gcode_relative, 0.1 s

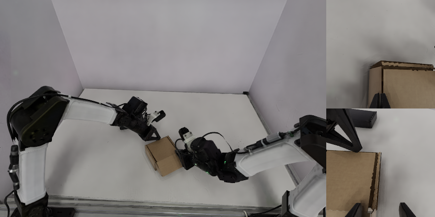R 250 -76 82, 71 47 -52, 55 -83 1, 43. L 319 29 72, 11 -68 -73, -80 -49 34, 0. Camera -172 1 675, 75 1 -66, 2 -100 1

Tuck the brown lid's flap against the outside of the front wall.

T1 G91 G1 X-0.3 Y0.1 Z-2.7 A0.0 B0.0 C0.0 S43.6
